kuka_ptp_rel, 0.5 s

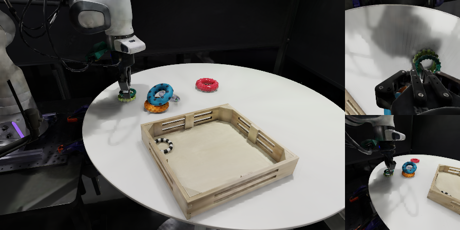R joints 1 -11 2 -161 -2 149 14, 371 18 33, 0 -1 -100, 16 99 -1, 12. Camera 376 -760 434, 18 82 -54, 98 -20 1

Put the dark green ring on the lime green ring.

PTP_REL {A1 -0.47, A2 0.00, A3 0.58, A4 -0.04, A5 0.25, A6 0.04, A7 -0.11}
GRIP(0.2)
